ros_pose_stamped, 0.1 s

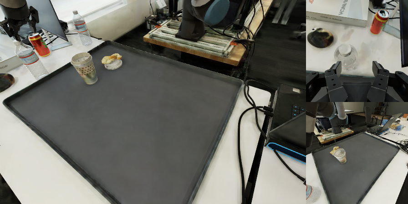R 661 -428 219, -1 -58 -82, -99 -9 7, 60. Camera 874 370 454, -53 -43 -73, -57 82 -7
pose: {position: {x: 0.6606, y: -0.4282, z: 0.2190}, orientation: {x: 0.712, y: -0.634, z: 0.198, w: 0.228}}
gripper: {position: 0.0598}

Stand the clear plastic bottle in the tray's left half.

pose: {position: {x: 0.6954, y: -0.4425, z: 0.2331}, orientation: {x: 0.664, y: -0.664, z: 0.242, w: 0.244}}
gripper: {position: 0.0600}
